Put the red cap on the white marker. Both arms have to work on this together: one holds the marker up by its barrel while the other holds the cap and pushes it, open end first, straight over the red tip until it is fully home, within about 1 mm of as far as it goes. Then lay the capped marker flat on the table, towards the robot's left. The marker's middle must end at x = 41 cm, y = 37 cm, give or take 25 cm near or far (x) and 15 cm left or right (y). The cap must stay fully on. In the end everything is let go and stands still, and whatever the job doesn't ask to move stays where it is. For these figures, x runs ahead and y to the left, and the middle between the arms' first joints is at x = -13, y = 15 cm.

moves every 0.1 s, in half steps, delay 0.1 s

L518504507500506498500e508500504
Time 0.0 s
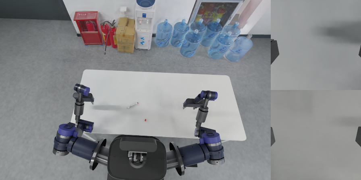C563 R620831371498600502600502498090e627817313 L382831382498600500600502498090e377817327

L569518527498520496500e531496515
L638528547496540494500e561490529
L701534557496556490500e590482542
L747532550496566490500e610472547
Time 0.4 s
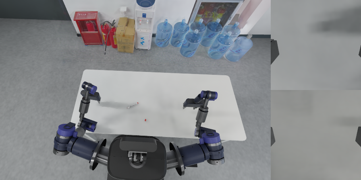C563 R620831371498600502600502498090e627817313 L408835391502600497596498473090e389814333

L772526533498572492500e622460548
L777518513502572494500e628450542
L762512494504568498500e626444534
L731508477504560502500e615440525
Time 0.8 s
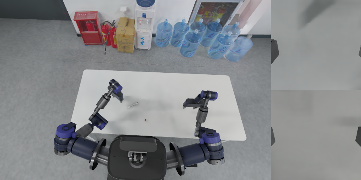C563 R620831371498600502600502498090e627817313 L465839395503600497569495428090e413805341

L685504471506550504500e597444515
L635502476506538502500e572456507
L577504482504522502500e542474502
L530504491500508500500e516490499
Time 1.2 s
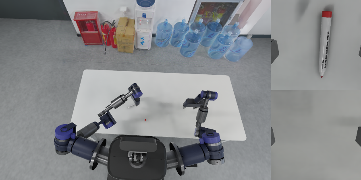C563 R620831371498600502600502498090e627817313 L494839391500600500547500412090e429796344

L506504496
L502506498
L500506498
L500506496
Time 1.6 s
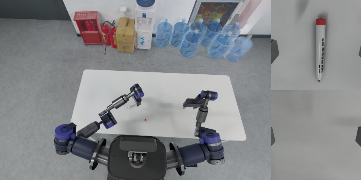C563 R620831371498600502600502498090e627817313 L495839390500600500546500411090e431795344

L502504496
hold
L494508496500500500460
L490510492500500500460
L488512491500500500467
L490510492500500500484e471502515
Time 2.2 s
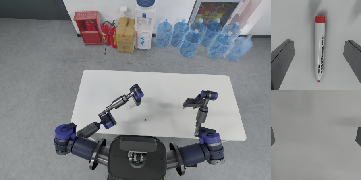C563 R620831371498600502600502498090e627817313 L494840390501600500546500411050e429796343

L488510493500500500493e467498520
L484512495
L488512493
L492510494
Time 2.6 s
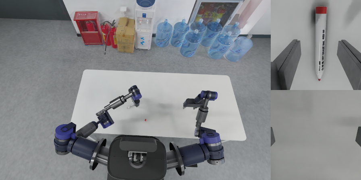C563 R620831371498600502600502498090e627817313 L492842388500600500546500411040e424797345

L490510494e477498513
L488512493e471498515
L486512495
L492506496
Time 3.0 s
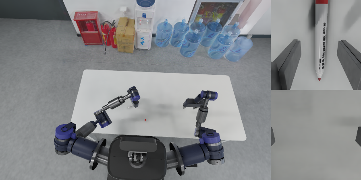C563 R620831371498600502600502498090e627817313 L489845387500600500546500411040e420798346

L494508496
L492510494
L492510494e480498509
L492508496e480496511
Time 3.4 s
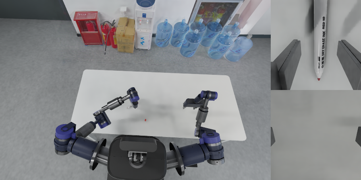C563 R620831371498600502600502498090e627817313 L488847386500600500546500411040e418799346

L494506498
L496506498
L496506496
L494506496
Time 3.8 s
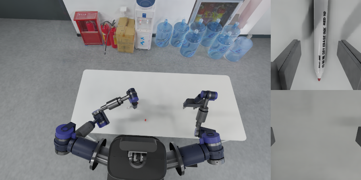C563 R620831371498600502600502498090e627817313 L487848385500600500545500411040e415799347

L496506498e488496509
L496506498e486494511
L494506496
L496504498
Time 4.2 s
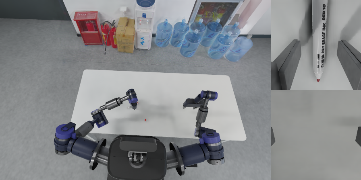C563 R620831371498600502600502498090e627817313 L486849385500600500546500411040e413799347

L498504498
L498504498
L498504500
L498504500
L498504498
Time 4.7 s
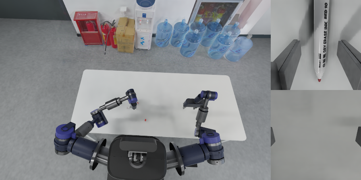C563 R620831371498600502600502498090e627817313 L486850385501600500546500411040e412800347

L498506498e492496508
L498506498e490494508
L500500500
L500500500
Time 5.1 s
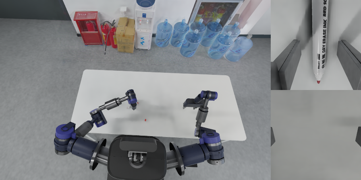C563 R620831371498600502600502498090e627817313 L485851384501600500546500411040e411799348

hold
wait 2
L500500500500500500460
L500500500500500500460
L500500500500500500479
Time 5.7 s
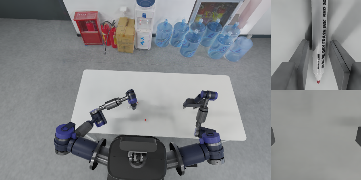C563 R620831371498600502600502498090e627817313 L485851384501600500546500411018e411799348

L500500500500500500487
L500500500500500500487
L500500500500500500487
L500486500
L500470502
L500448508500484500490
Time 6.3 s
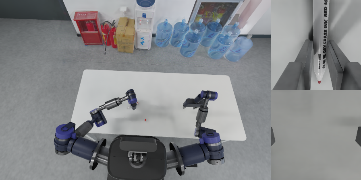C563 R620831371498600502600502498090e627817313 L485849384500600500546500411014e411799349

L501432512500466500490
L503432516500464500490
L503440518500464500490
L503466512502452500490
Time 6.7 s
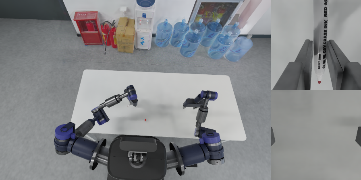C563 R620831371498600502600502498090e627817313 L485836387500600500565500424014e415795351

L502490504502440500490
L502500498500424498490e511508487
L500500498498410498490e513510485
L498500500498406500490
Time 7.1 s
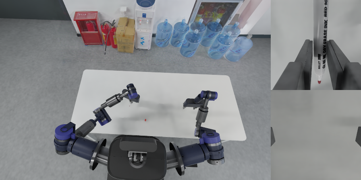C563 R620831371498600502600502498090e627817313 L485833388501600501594499467014e419795349

L502500498500404500490
L502502498500420500490
L502502498500436500490e508502494
L500500498500466500490e496498504
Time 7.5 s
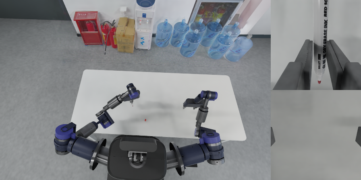C563 R620831371498600502600502498090e627817313 L485833388501600501595499532014e424798344

hold
hold
hold
L502500500496494496490e498502500
L508498498489476484490e492510494
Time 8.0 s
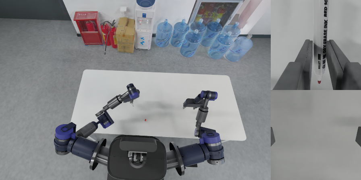C563 R620831371498600502600502498090e627817313 L485833387501600500591499541014e423799344

L512496497479456471490e483520487
L512490499470442461490e477528481
L510482506464434456490e475532477
L503476514460432456490e475532475
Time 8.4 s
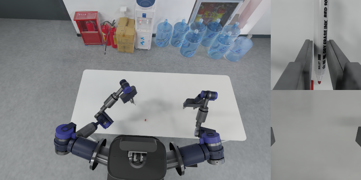C563 R620831371498600502600502498090e627817313 L488831388526596488569490571014e420802342

L495474520462438462490e479528477
L491476520469452471490e483522481
L493486512481470483490e489514488
L496494506494488492490e496506494
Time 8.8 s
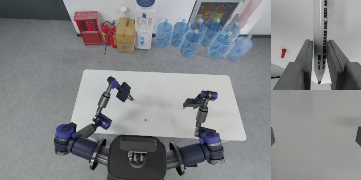C563 R620831371498600502600502498090e627817313 L487826391555582482533498594014e416807338

hold
hold
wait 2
R486502503498498502500e494500502
R446510507496490504500e477500511
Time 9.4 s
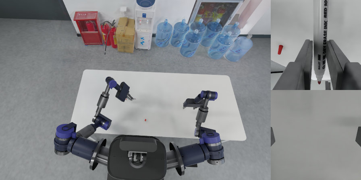C563 R619832372498600502600503498090e626817313 L487826392557580483530499595014e415808337

R394518511492480508500e453500520
R346522509488472511500e431498529
R310522503486466511500e414494536
R287516490484460509500e400486541
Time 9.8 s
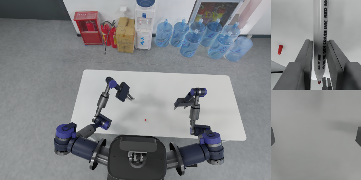C563 R595836373492599494599509513090e615816318 L487826392557580483530499595014e415808337

R279508474484456503500e394478543
R284502458488454499500e390472541
R299500445490456494500e392466535
R323498438491460488500e397460531
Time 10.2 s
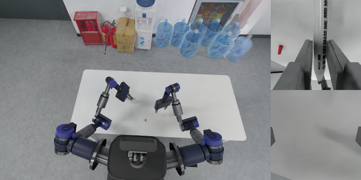C563 R550838366495598481590513542090e594812325 L487826392557580483530499595014e415808337

R353496437497464484500e407458526
R385498441501468484500e419460520
R416500452501476484500e435466513
R442500465503484486500e450472510
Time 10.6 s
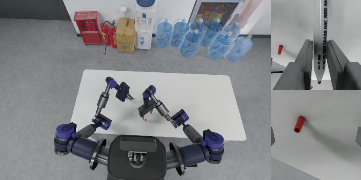C563 R521838354511597479578505563090e576804330 L487826392557580483530499595014e415808337

R467498482504490492500e472482505
R488500495e490494502
hold
hold
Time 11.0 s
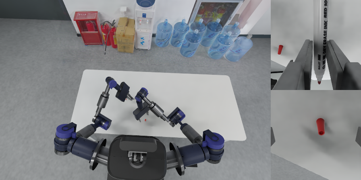C563 R515838350517597481574500567090e570801331 L487826392557580483530499595014e415808337

hold
hold
R504506498500500500460
R510512496500500500460
R512516495500500500466
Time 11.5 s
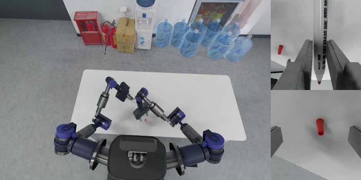C563 R516839350517597481574500567063e571801331 L487826392557580483530499595014e415808337

R508510498500500500484
R506510498500500500494
R508512498
R510514498e518504505
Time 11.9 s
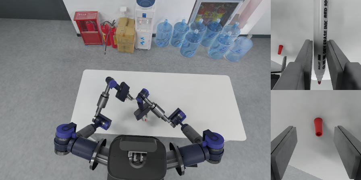C563 R517841349517597481574500567040e573803331 L487826392557580483530499595014e415808337

R506510498e514500509
R504510500
R504510500
R504510500
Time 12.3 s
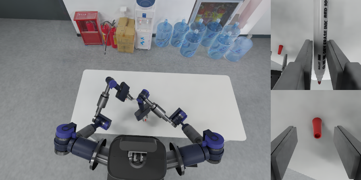C563 R519843349517597481574500567040e575804331 L487826392557580483530499595014e415808337

R504510498
R502506498
R502506500
R502508500
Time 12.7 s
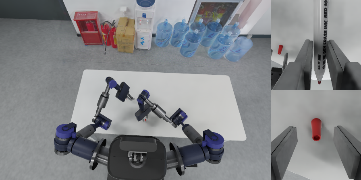C563 R519845349517597481574500567040e576805331 L487826392557580483530499595014e415808337

R502508500
R502508500
R502506500
R502506498
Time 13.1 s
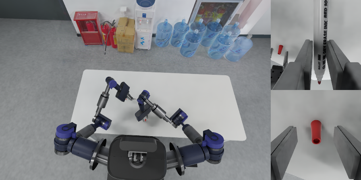C563 R519846349517597481574500567040e577805330 L487826392557580483530499595014e415808337

R502506500e508498508
R502506500e508498510
R502504502
R500504500
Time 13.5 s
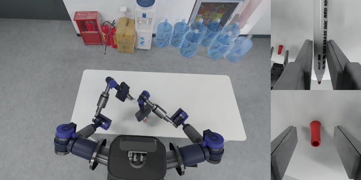C563 R520848349517597481574500567040e578805331 L487826392557580483530499595014e415808337

R500504500
R500504500
R500506500
R500506500
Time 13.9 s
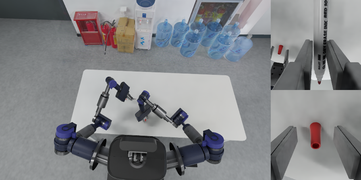C563 R519848349517597482574500567040e578805331 L487826392557580483530499595014e415808337

R500506500
R500504500
R502504500
hold
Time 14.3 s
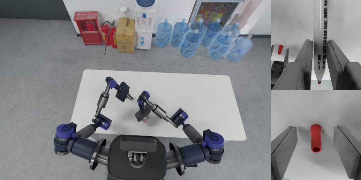C563 R519849349517597481574500567040e578805331 L487826392557580483530499595014e415808337

hold
hold
hold
R500500500500500500460
R500500500500500500460
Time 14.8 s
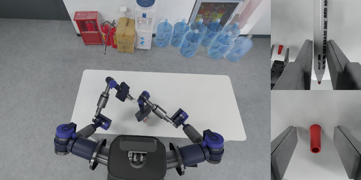C563 R520849349517597481574500567030e579806331 L487826392557580483530499595014e415808337

R500500500500500500479
R500500500500500500487
R500500500500500500487
R500500500500500500487
R500486500
R500472500
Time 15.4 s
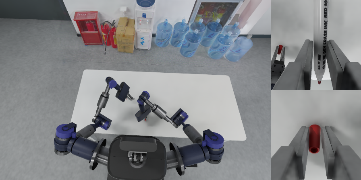C563 R520849349517597481574500567013e578805331 L487826392557580483530499595014e415808337

R500452506
R498436510
R499436514
R499444516
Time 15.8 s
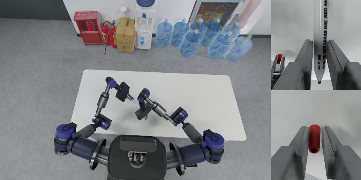C563 R520839350518597481574499567013e577802334 L487826392557580483530499595014e415808337

R498470510
R498492502
hold
hold
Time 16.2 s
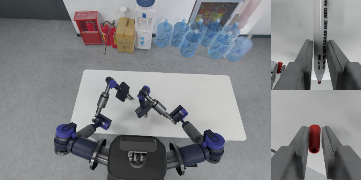C563 R520833352517597482574500567013e575799336 L487826392557580483530499595014e415808337

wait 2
R496500504500498504490e506502502
R485506519503492518490e518506501
R470508537506484534490e534514500
R461506554512478543490e546518500
R453494566518474551490e558520497
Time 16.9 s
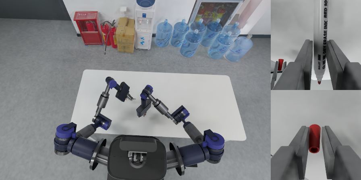C563 R515834357502599486566510574013e580801336 L487826392557580483530499595014e415808337

R454478576525474555490e566522497
R460462584533474555490e570522495
R468446584538476550490e570520491
R480436577538480542490e564516491
